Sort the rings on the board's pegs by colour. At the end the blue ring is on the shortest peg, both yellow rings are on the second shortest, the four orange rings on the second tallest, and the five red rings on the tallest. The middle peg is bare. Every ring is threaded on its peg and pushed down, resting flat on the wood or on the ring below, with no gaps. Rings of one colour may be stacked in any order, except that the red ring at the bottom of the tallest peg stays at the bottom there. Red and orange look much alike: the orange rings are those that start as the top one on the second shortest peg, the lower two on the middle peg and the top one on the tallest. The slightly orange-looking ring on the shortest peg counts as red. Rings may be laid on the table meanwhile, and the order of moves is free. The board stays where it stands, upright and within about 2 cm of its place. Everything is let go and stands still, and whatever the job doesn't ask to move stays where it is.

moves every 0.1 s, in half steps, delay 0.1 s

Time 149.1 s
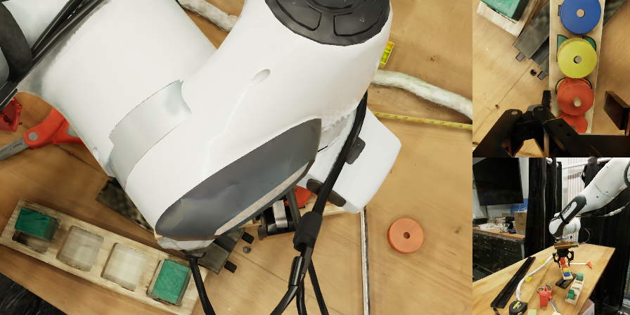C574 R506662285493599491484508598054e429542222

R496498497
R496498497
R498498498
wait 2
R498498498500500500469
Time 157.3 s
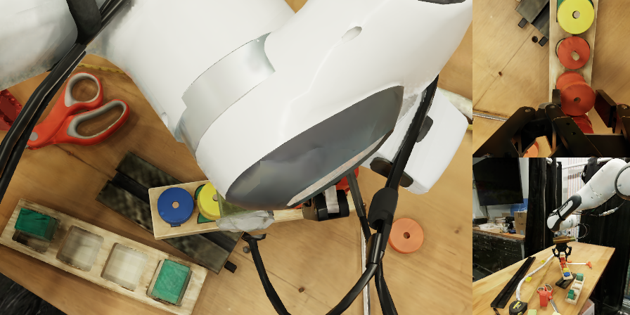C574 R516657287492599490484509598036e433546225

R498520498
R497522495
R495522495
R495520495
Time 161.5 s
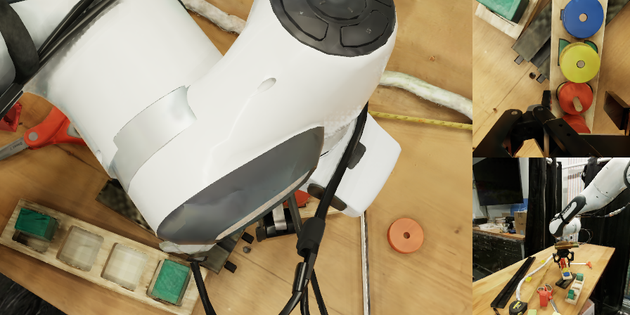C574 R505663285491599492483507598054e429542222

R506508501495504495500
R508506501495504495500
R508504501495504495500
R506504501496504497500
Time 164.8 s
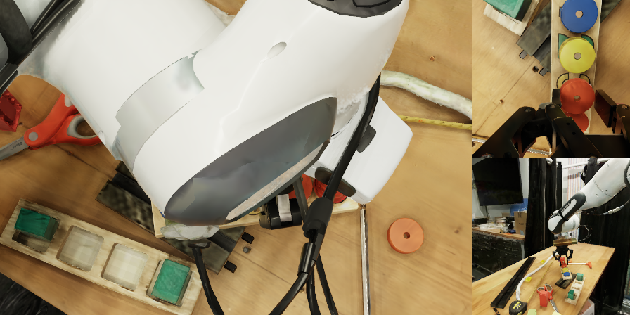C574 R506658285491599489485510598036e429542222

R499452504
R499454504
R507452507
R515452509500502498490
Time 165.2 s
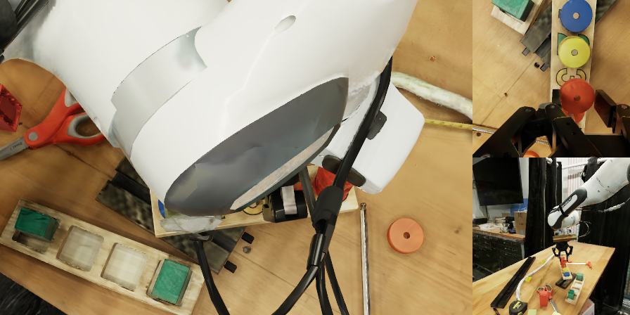C574 R507651286491599489484510598036e428541220

R537458512
R551468512
R547480510
R539508508
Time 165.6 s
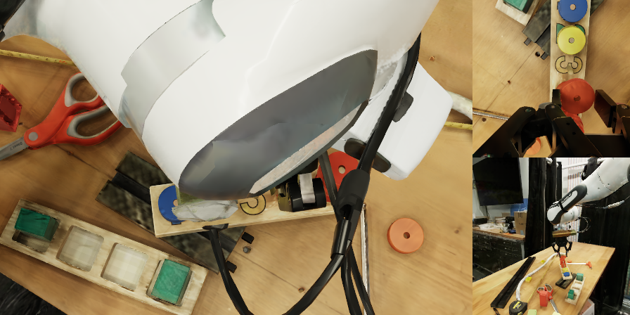C574 R511645287493599489485509598036e428541220

R529530507
R521540506
R519540507
R518532511
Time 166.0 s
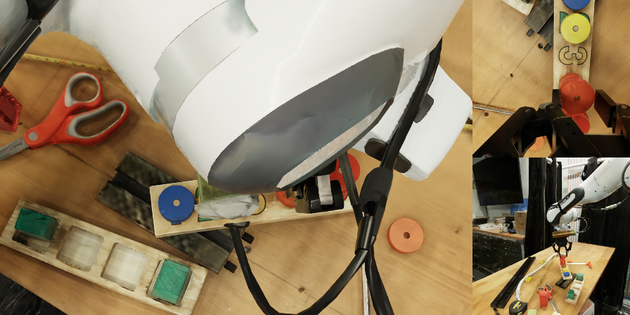C574 R514648286492599487486511598036e430543222

R518522513506498499490
R514518512508498499490
R512518512508498501490
R509522510508498501490
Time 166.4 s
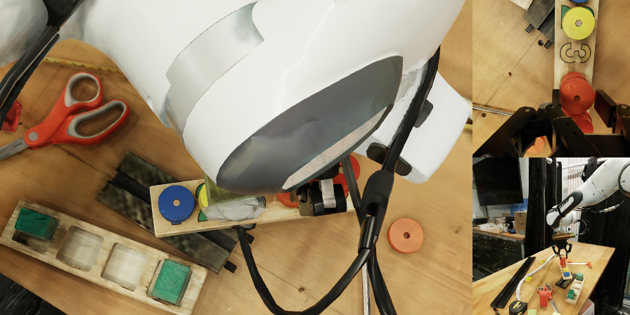C574 R515651286493599487485512598036e431544224

R507524509508500501490
R504522511508500501490
R502516511508500501490
R500512510508500503490
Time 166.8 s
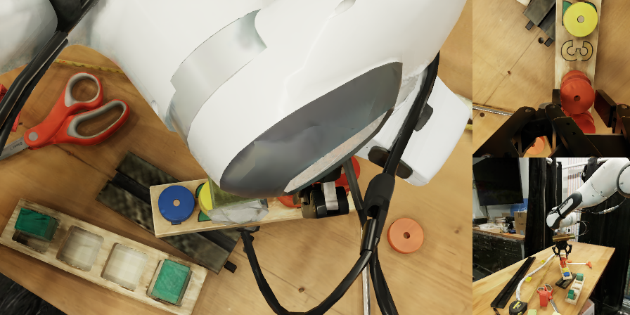C574 R516653286493599486485513598036e432545224

R500508510508500503490
R500508510508500503490
R500508510508500503490
R502506511508500501490
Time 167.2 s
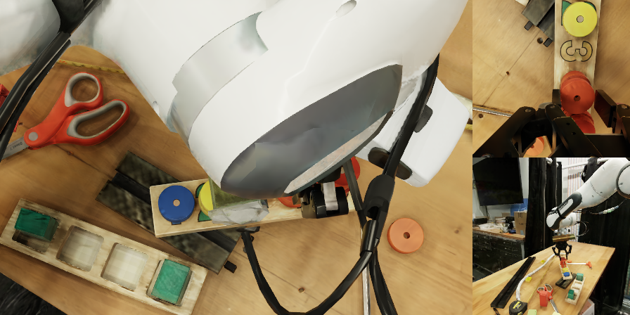C574 R516653286493599487485512598036e432545225

R501506506
R499504504
hold
hold
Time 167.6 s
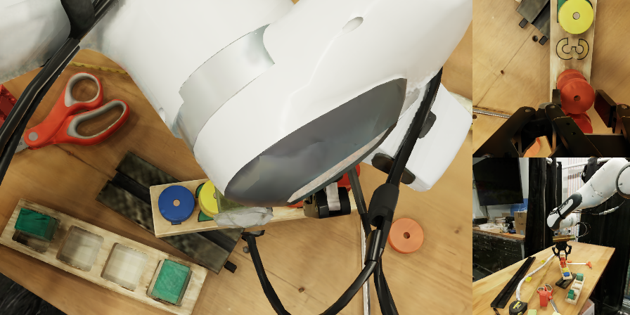C574 R516654287493599490485509599036e432545224

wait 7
R500500498
R504502499
R504502499
R502502498
hold
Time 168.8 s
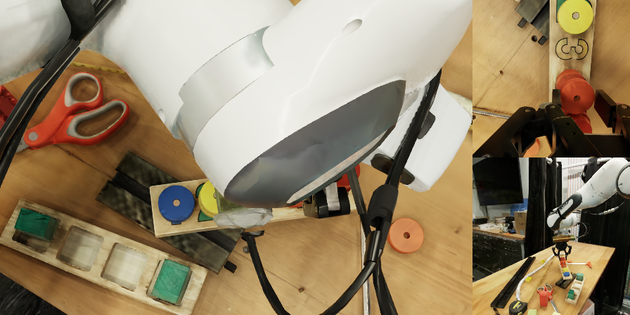C574 R516655287493599490485509599036e433545224

hold
hold
hold
R502502500
hold
hold
hold
hold
R502502500
R504502503
R502502502
R502502502
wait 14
R498504498
R498510498
R498510498
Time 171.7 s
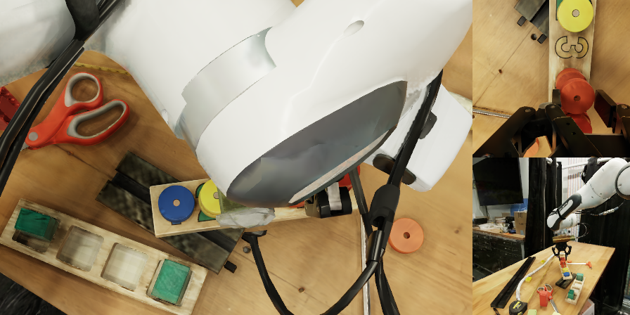C574 R517655287493599490485509599036e433546225

R498508498
R498504498
hold
hold
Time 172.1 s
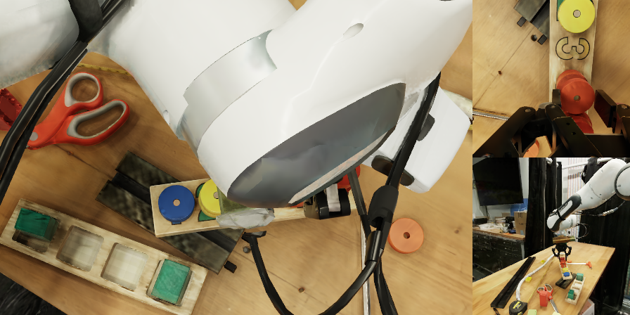C574 R517656287492599490485509598036e433546225

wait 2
R498504498
R496508497
R497512495
R497518495
R497516495
R496516497
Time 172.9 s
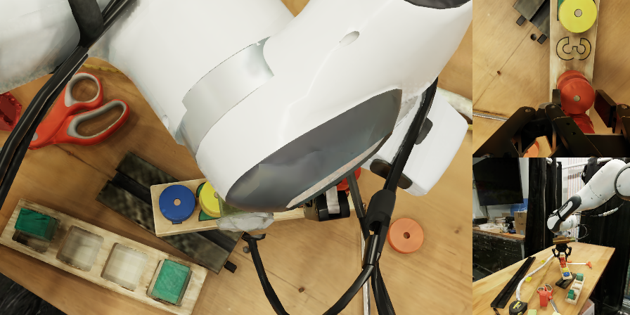C574 R517658287493599490485509599036e433546225

R496514497
R496510497
R496506499
R496504499
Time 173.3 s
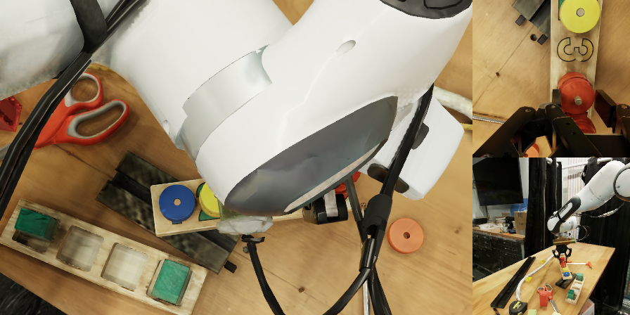C574 R517659287493599490485509599036e433546226

R496502499
R496502499
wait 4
R498498500500500500518
R498498500500500500518
R498498500500500500518
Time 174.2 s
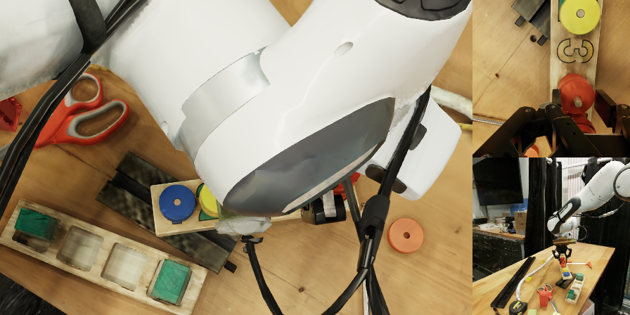C574 R516660287493599490485509599039e433547226

R500498500500500500511
R500488500
R502478500
R510454500
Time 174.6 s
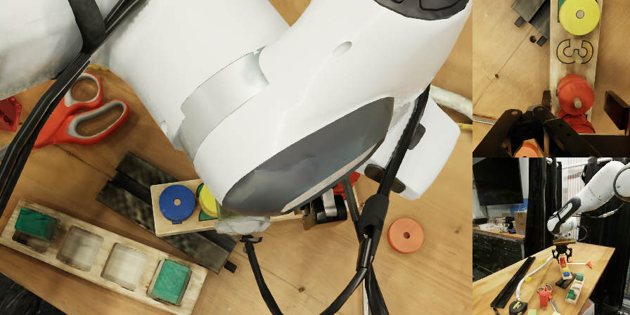C574 R516660287493599490485509599054e433546225

R516434499
R539426486502498498500
R559426473502498498500
R569438465503498496500
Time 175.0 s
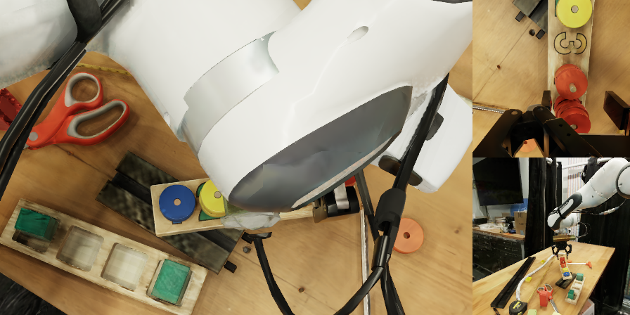C574 R519653287494600493485506599054e433545224

R578462458503498496500
R582484459503496496500
R586498459505496497500
R569504475
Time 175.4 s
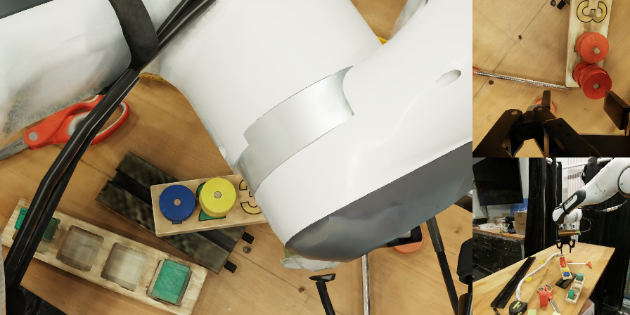C574 R530647281497600496484503599054e436545221

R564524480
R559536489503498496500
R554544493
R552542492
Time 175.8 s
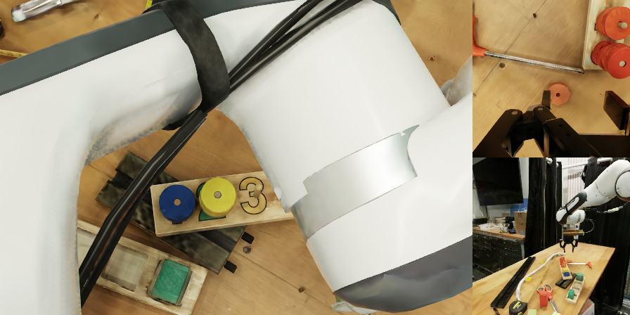C574 R538649276498600499483501599054e439547221

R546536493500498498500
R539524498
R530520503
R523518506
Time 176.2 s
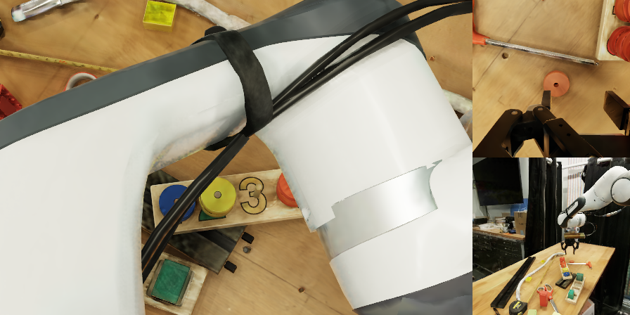C574 R542655274498600499483500599054e442549222

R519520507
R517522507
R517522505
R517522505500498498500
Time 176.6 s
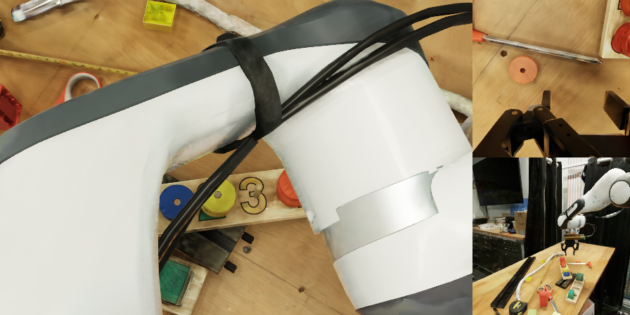C574 R543657274499600499483500599054e443550222

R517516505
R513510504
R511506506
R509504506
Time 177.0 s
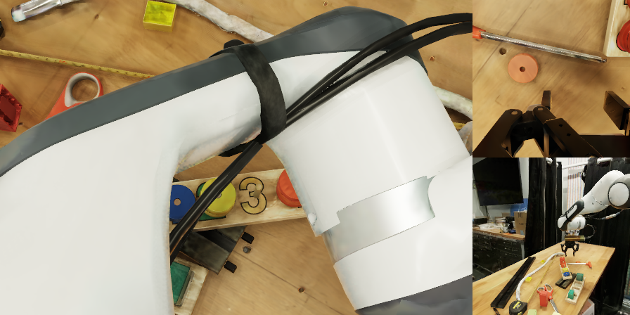C574 R544659274499600500482500598054e444552223

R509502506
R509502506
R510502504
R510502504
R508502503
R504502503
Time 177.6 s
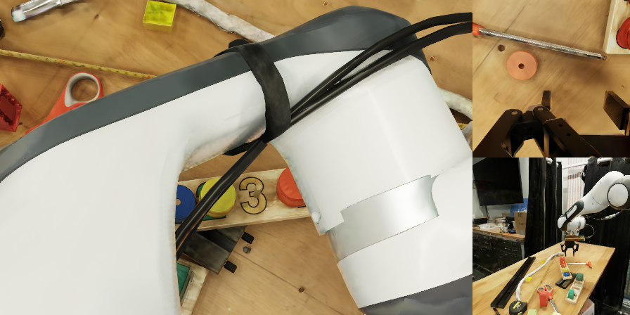C574 R545660275500600500482500598054e444552223

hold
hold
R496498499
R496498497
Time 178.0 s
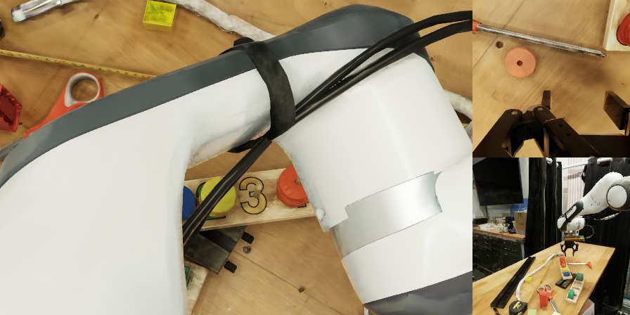C574 R546660275500600500482500598054e445553224

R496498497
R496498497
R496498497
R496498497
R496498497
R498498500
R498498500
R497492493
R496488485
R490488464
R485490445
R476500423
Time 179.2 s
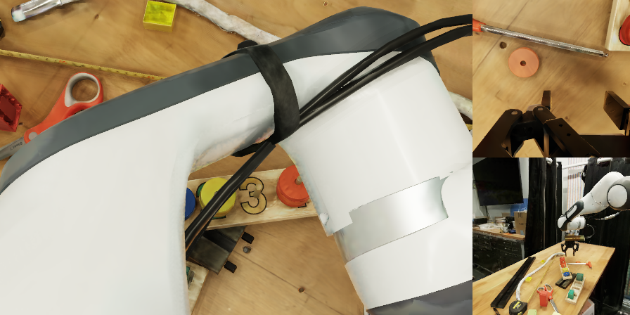C574 R546659273499600500482500598054e445552223

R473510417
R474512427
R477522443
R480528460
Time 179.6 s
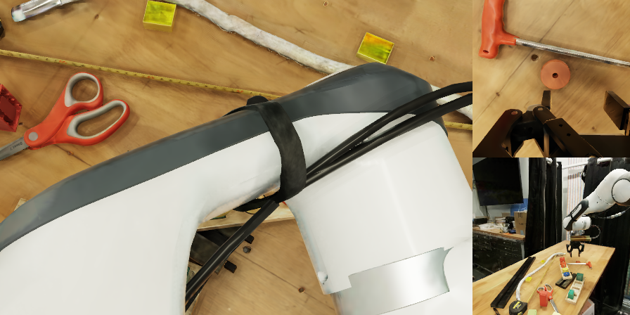C574 R544661263497600499483500598054e444549220

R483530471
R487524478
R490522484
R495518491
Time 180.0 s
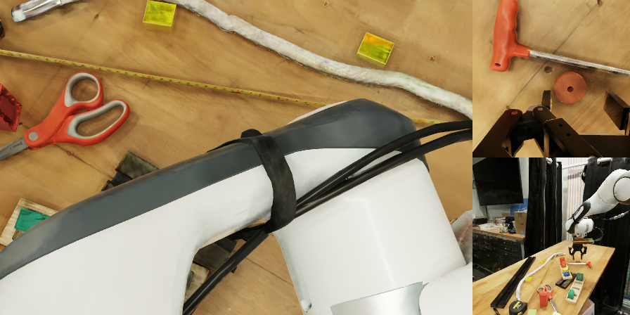C574 R542665259497600499482501598054e443548219

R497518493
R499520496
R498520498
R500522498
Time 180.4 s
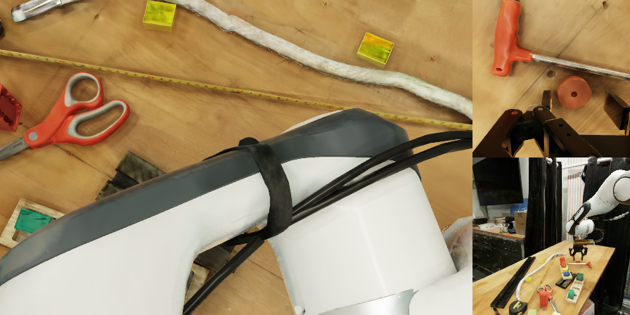C574 R541667259497600499482501598054e443548219

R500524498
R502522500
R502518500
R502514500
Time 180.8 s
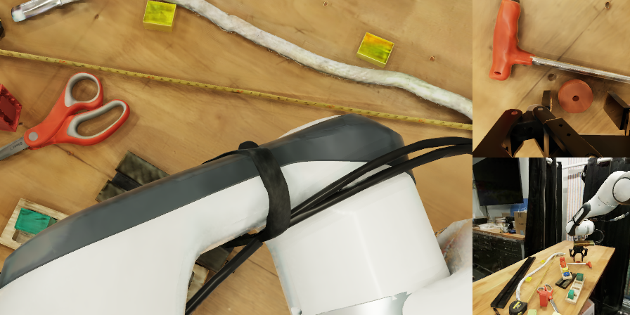C574 R541668258497600499482501598054e443548219

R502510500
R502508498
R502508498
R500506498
